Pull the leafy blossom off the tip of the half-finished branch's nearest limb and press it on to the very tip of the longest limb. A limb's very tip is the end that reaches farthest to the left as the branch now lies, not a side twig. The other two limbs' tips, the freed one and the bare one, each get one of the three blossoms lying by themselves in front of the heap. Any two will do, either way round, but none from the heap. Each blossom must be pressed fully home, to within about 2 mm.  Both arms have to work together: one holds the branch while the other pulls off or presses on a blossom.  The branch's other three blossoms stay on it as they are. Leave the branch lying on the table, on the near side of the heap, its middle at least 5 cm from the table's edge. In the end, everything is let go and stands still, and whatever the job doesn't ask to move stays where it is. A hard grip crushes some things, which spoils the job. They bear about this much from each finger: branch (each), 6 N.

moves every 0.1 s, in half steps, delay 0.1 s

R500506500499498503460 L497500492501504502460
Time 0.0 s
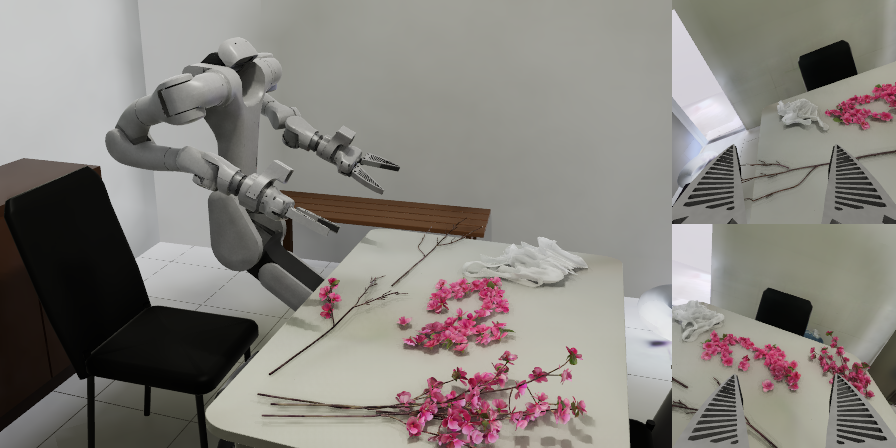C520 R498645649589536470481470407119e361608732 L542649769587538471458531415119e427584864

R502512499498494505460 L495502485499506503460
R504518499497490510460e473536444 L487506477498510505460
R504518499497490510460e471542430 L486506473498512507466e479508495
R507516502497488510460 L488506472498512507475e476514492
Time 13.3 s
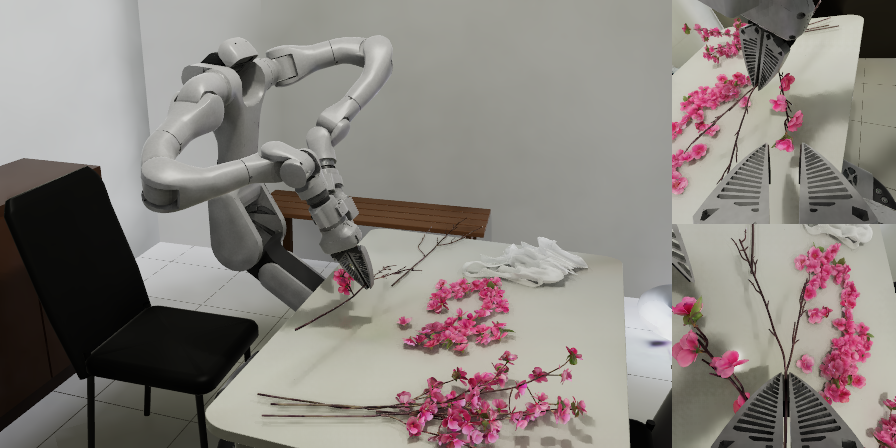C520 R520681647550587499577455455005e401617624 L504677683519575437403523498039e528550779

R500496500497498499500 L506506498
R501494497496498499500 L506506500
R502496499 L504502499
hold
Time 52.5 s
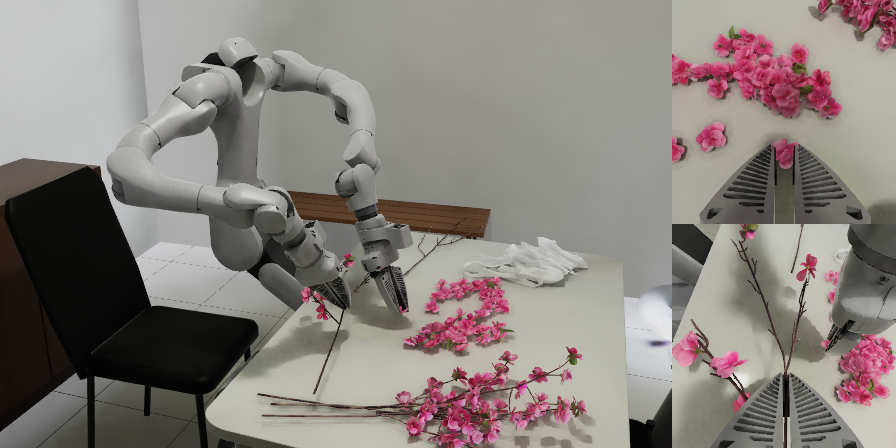C520 R505687632548582532588460473005e385613627 L539696639533591474439499421023e506572734

L495472510494504496500
Re501492496 L495472510494504496500
Re501492496 L494472508494504496500
L496474508495504498500
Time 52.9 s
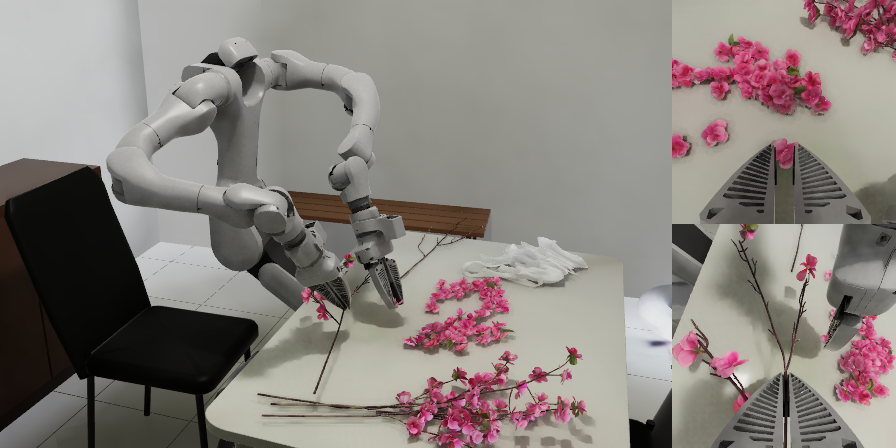C520 R506687631548582532588460473005e385613627 L536691641534589469436497423023e512568739

R503498501 L494474508492504496500
R503498503 L493474509492504494500e512462517
R505498502 L490476512492506496500e507456513
R505498502 L492470507492506496500
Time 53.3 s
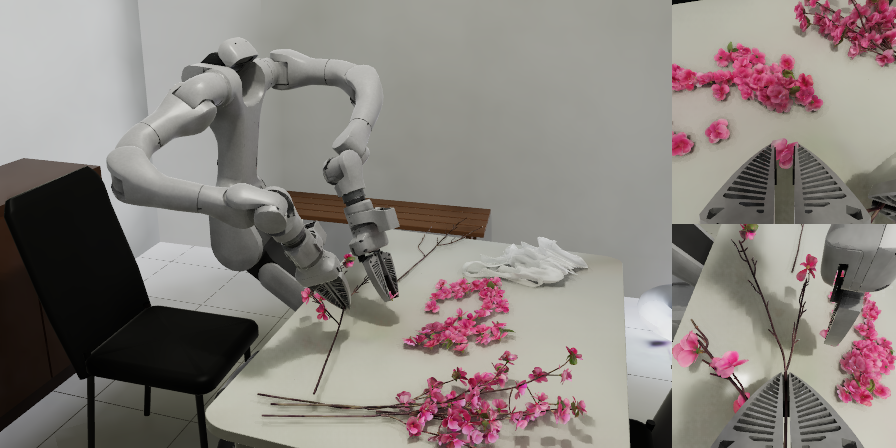C520 R505687632547582532588460473005e385612626 L533687642534587464433495426023e515564743

R506498500 L493472511492506496500
R506498500 L491476512492506494500
R506498498 L491480512492506496500e502468512
R508498499 L491480512492506496500e499464509
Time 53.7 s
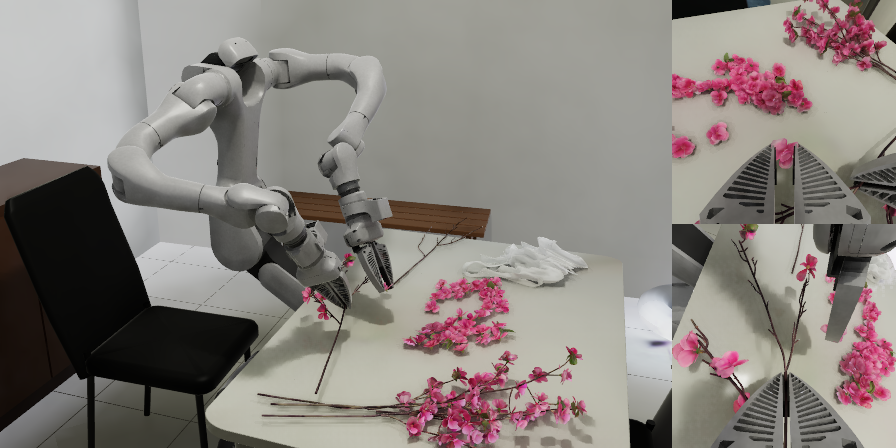C520 R506687632547582533588460474005e385612626 L530682643534584458429493429023e518559747

R510498499501502502500 L493472509492506494500
R512498498 L489474510492506494500
R511496496500504500500 L490476512492506496500
R510496499 L490478512492506496500e500472511
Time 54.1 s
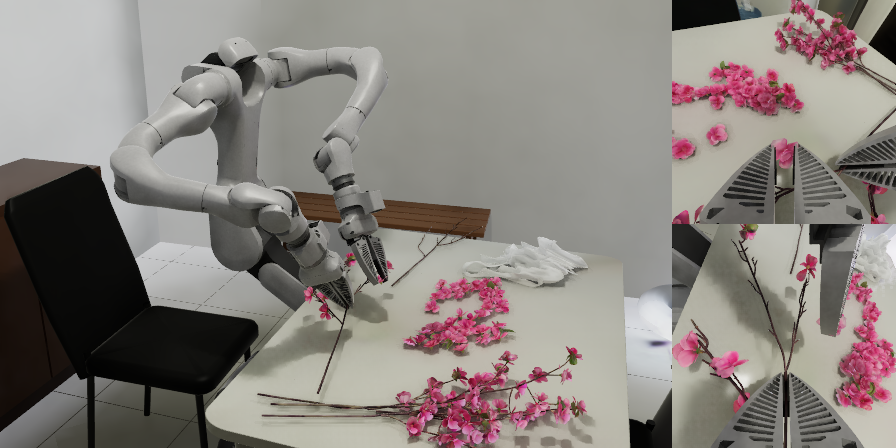C520 R507687633547582533588461473005e386612625 L526678646534580451425491434023e518553750

R511496502501502502500 L491478512492506496500e496470508
R511496502 L491474510492506496500
R514494497500502500500e511506500 L489476510492506494500
R513498500501504502500e509510501 L488480513490506495500
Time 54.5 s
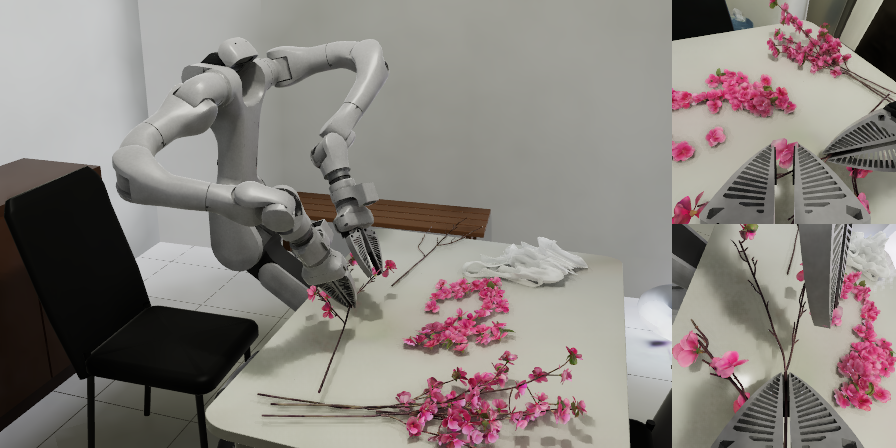C520 R509687633547582533588462472005e388612625 L523673647533576445422490439023e519549752

R515498499 L486482515490506497500
R516494498 L486480515492506496500e499482509
R515496501500504500500 L486480515492506496500e498480505
R513496502 L485478512490508495500
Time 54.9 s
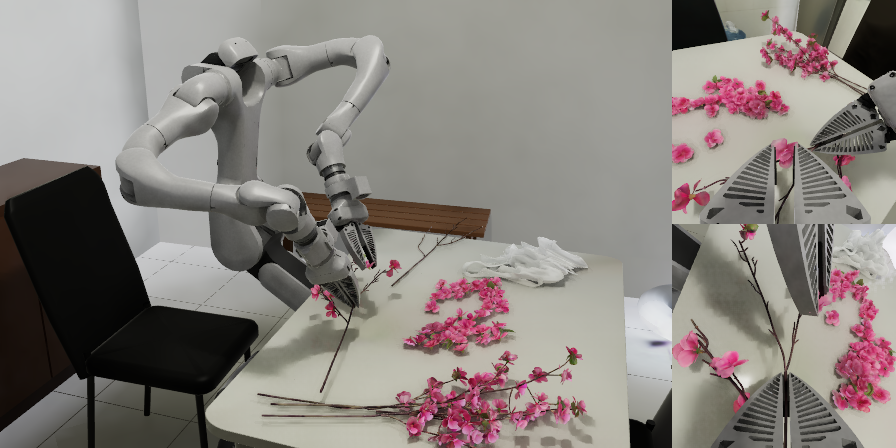C520 R511687634546582532588463470005e390613625 L519670650532572439418488444023e520547755

R511496502 L493486509492504496500
R513496502501502502500 L491494512495504498500
R515496501 L487496517492506496500
R516492498501504502500 L484498521490508495500
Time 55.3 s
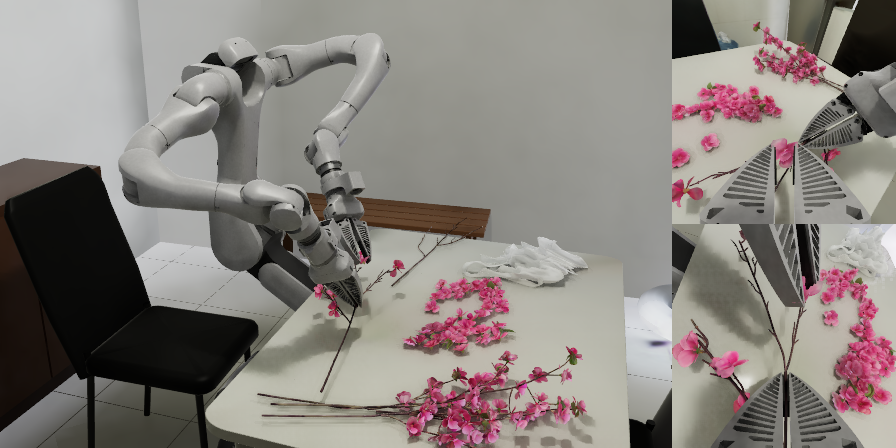C520 R513687635546583533588464468005e392613624 L516667652531568433415488449023e520546756

R516494498 L482498521490508495500
R515494501 L480500522490508497500
R515494499498502501500 L485502516493504498500e497506491
R511496500501504502500 L489508517493504498500e495510485
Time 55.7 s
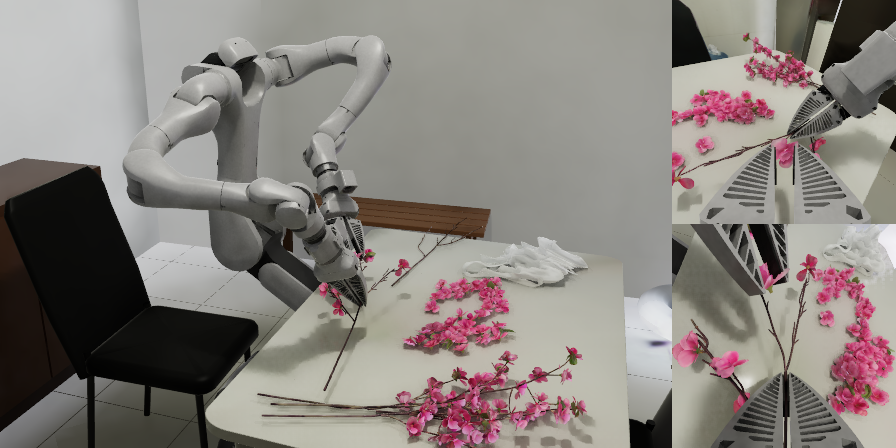C520 R516687635546583532587465467005e394613623 L512667656528562427412487455023e521549756

R511494500 L485510516492508496500
R509496501 L483512519492506496500
R509496501 L481514519492506496500
R509498501501502502500 L480518520493506498500
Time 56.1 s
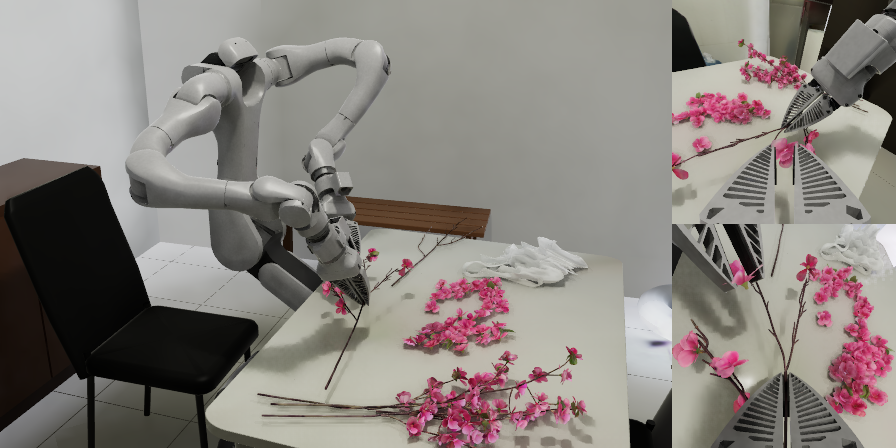C520 R517686635545583532587465466005e396613623 L509668659526557422409488460023e521553754

R511498500 L481518519493506498500
R511496500500504500500 L485514518495506498500
R508496499 L486514515495504498500
R506498500 L488514515493504498500
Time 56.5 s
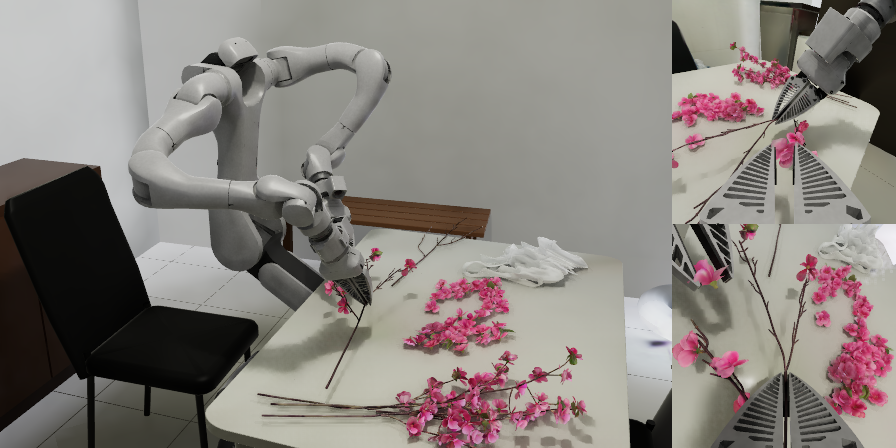C520 R519686636545583532587466464005e397614623 L505671662523552418407488466023e521559753

R506498500 L488518515495504498500
R504498499 L491516512495504498500
R504498499 L491514510496504499500e515534524
R504500499501502502500 L493514511497504499500e518534534
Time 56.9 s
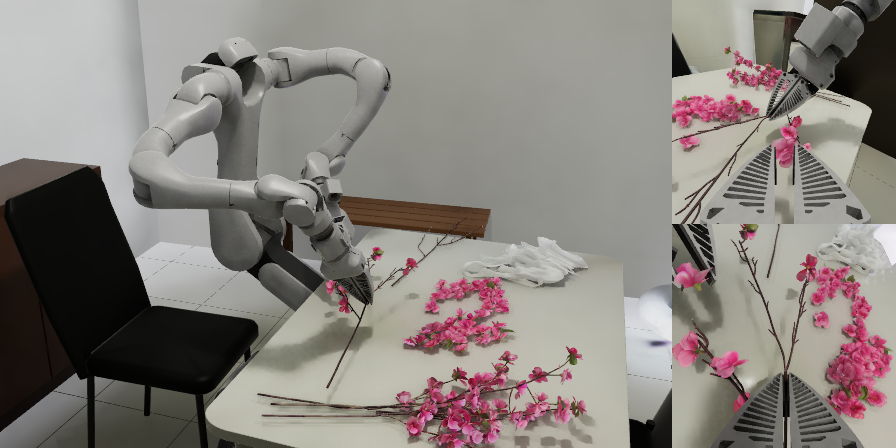C520 R519686636545583532587466464005e398614623 L502673664521548415405488470023e522565753

L498514513497502499500
R503498497 L498512513
R503498497 L498514513497500499500
L499508509e517528541
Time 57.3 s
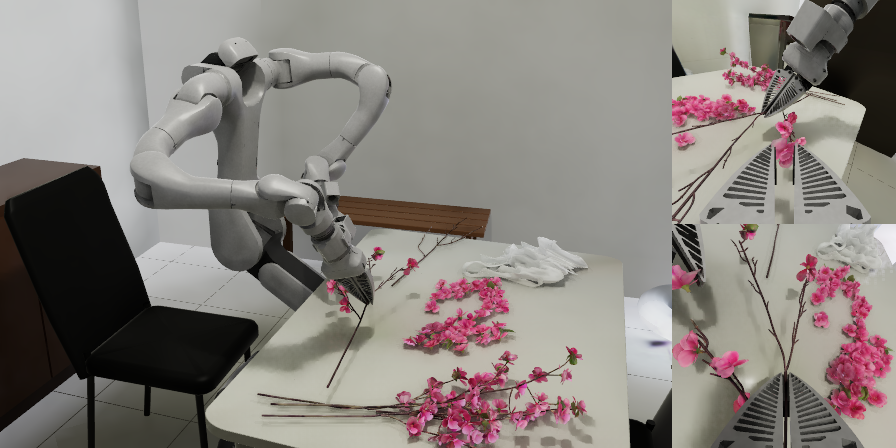C520 R520686636545584532587467464005e398614623 L500674666519546413404488473023e524570757

L500510506499502498500e520528550
L501516510
L501516508497502499500
L498512505e508530535
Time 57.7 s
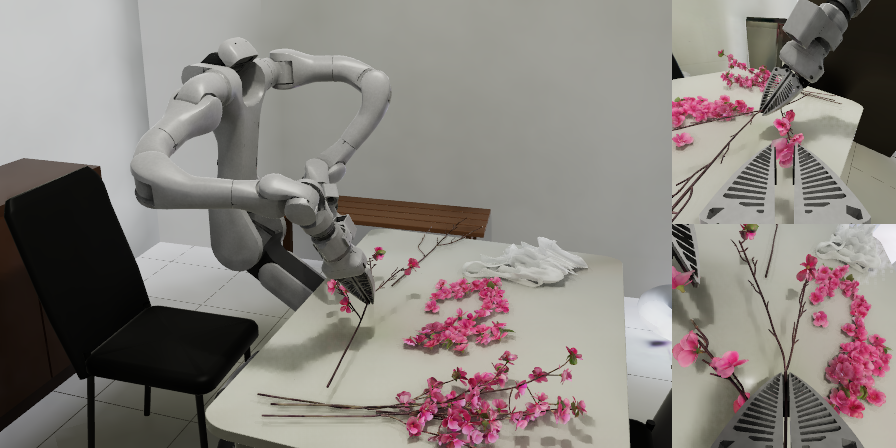C520 R520685636545584531587467464005e398614623 L499675667518544412404489475023e527575764

L498514507498500501500e512530545
L500516511499500498500
L497516510499502498500
L501514502e504518530
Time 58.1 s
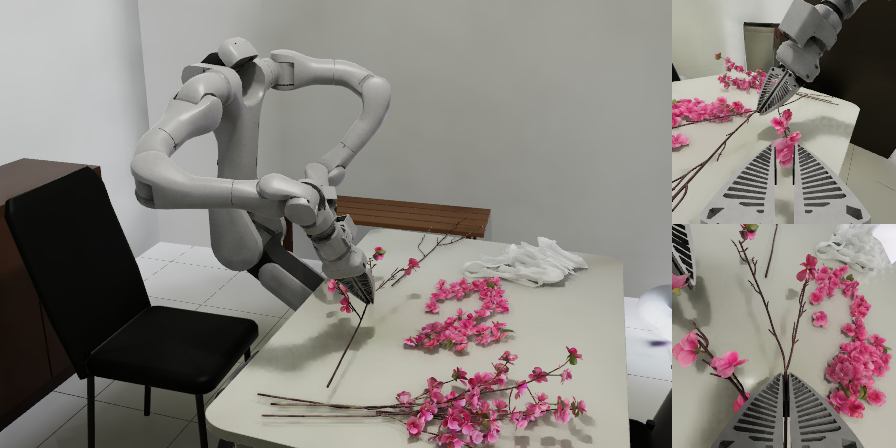C520 R520685636545584531587467463005e399614623 L498677667517541410403489476023e528580769

L504512499e506518534
L505512502
L503508503
L501504502
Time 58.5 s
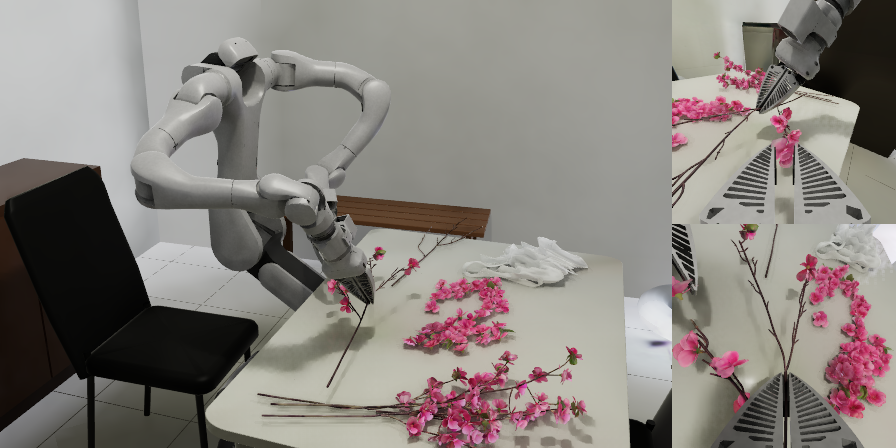C520 R520685636545584531587467463005e399614623 L498678666517541410403489477023e528582773

L501504502
L501504502
L501504502
L503504501
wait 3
L499504498
L499504496
L499504492
L499504490e501514515
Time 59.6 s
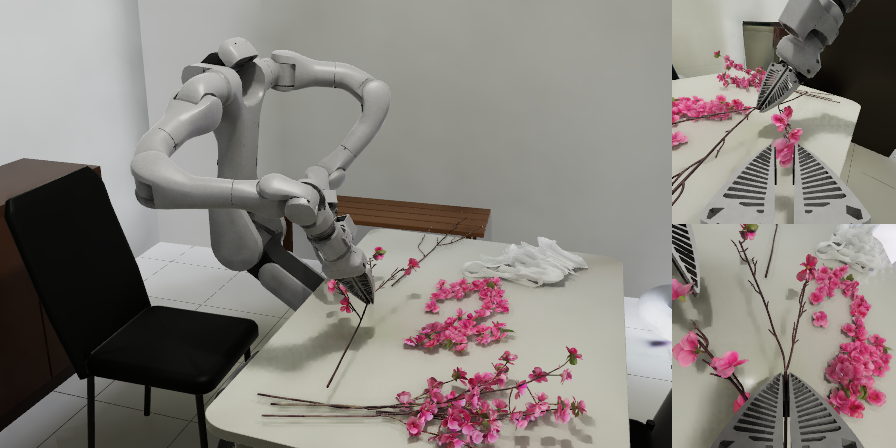C520 R520685636545584531587467463005e399614623 L498679666517541411403490477022e528583773

L499502492e501514521
L501504497
L502502493
L502500493
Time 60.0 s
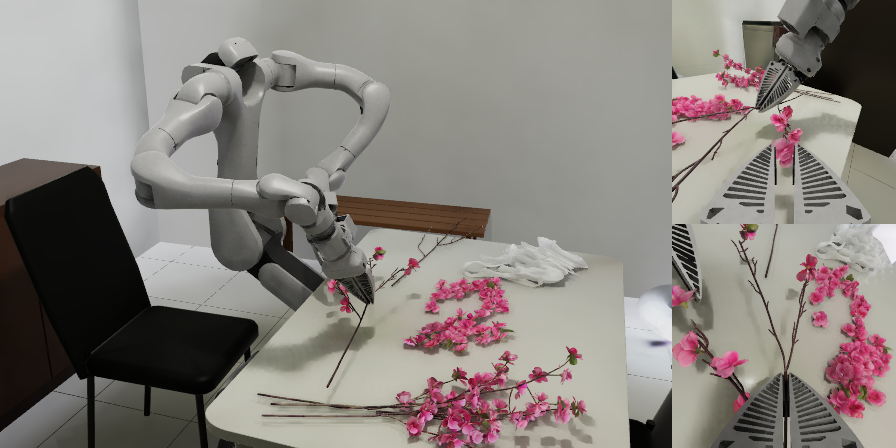C520 R520685636545584531587467463005e399614623 L498680665517542411403489477022e528585775

L502502493498502501500
L500502489e501510515
L503500490498502501500e502510516
L503504497
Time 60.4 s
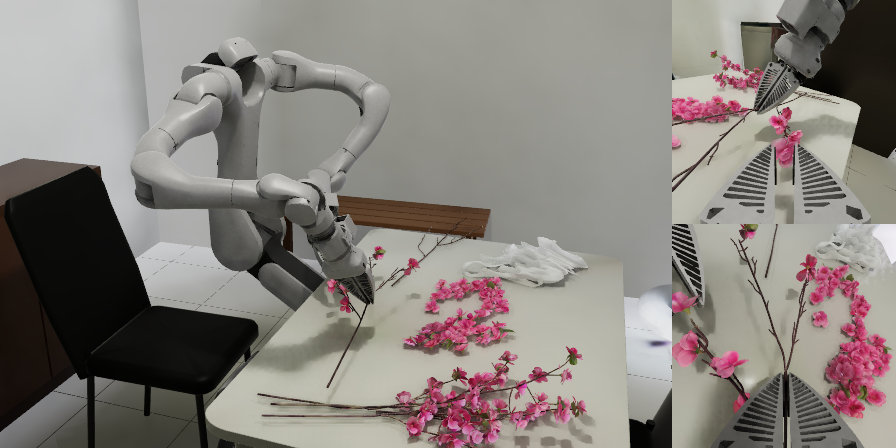C520 R520685636545584531587467463005e399614623 L498680663516541410403489478022e528586776

L504502492
L504500492
L502500493
L502500493
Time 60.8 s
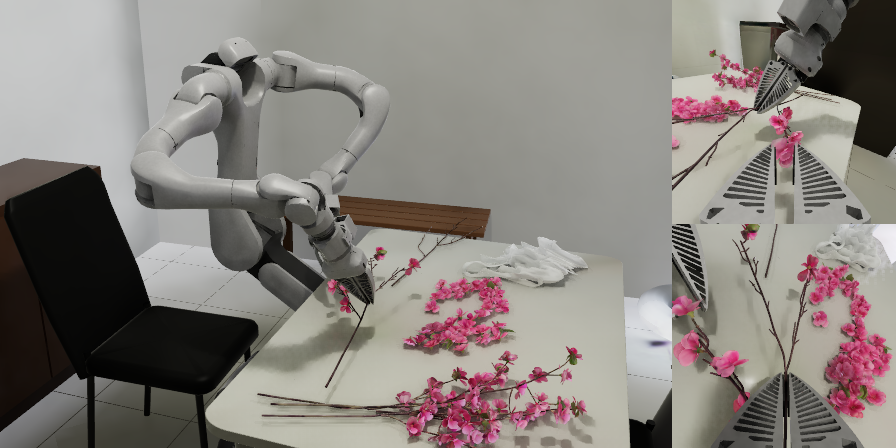C520 R520685636545584531587467463005e399614623 L499681662515541410403489478022e528586777

L500500494
L501498496e501506508
L501498497e501506508
hold
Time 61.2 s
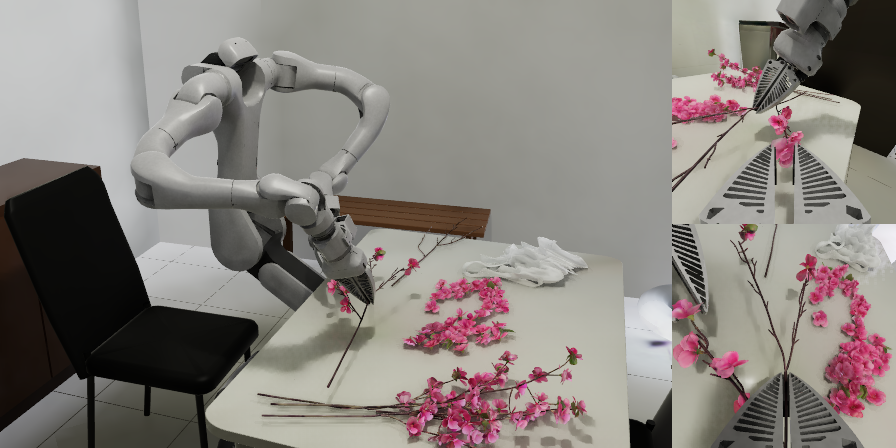C520 R520685636545584531587467463005e399614623 L499681661515541410403489479022e528587777

L499496498
L501496497
L501496497
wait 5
L500498500498500501514
L500498500498500501514
L500500500500500500508
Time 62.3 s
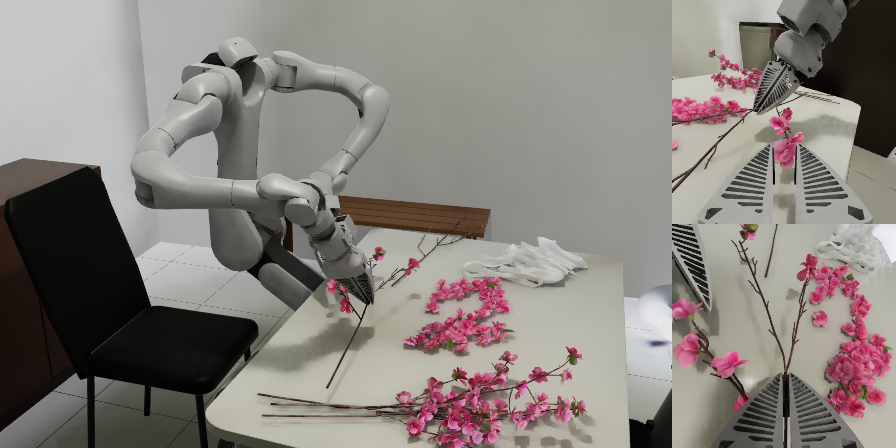C520 R520686636545584531587467463005e399614623 L499681661515540410403489479031e528587777

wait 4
L499500503
L498496513
L496492525
L500492519
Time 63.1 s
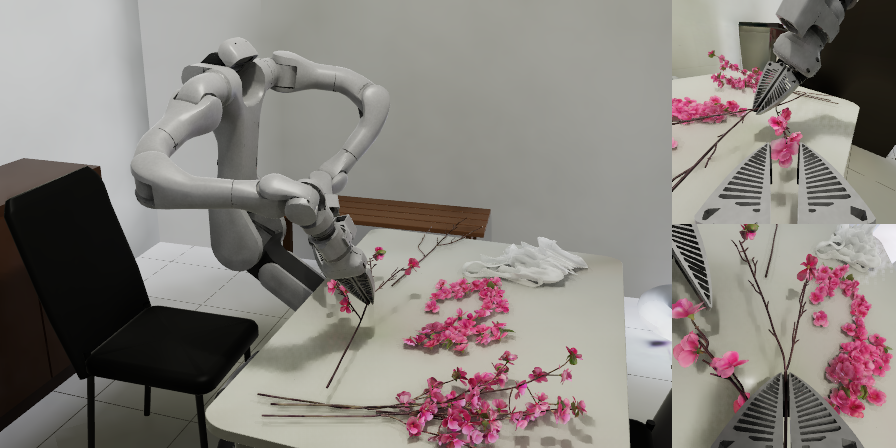C520 R520686636545584531587467463005e399614623 L498680663515540410403489479035e528587778

R501502502 L502490516e504498528
R499504503499500503500 L502486523e504498535
R498506501 L499488528
R501504496 L499488528
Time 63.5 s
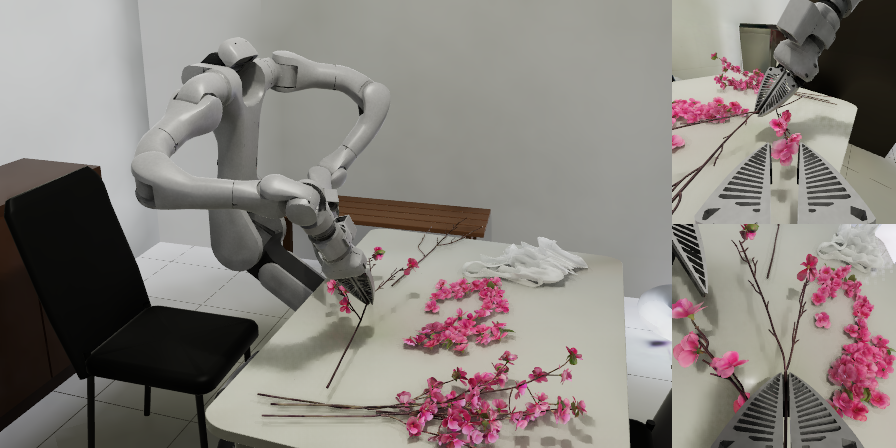C520 R520686637544584532587468464005e399614623 L498678667515540410403489479035e529586783

R498506494 L502490523
R499510496498502505500 L501488521
R497516499498502507500 L502484523e502492540
R501512497498502507500 L502482525e501492544
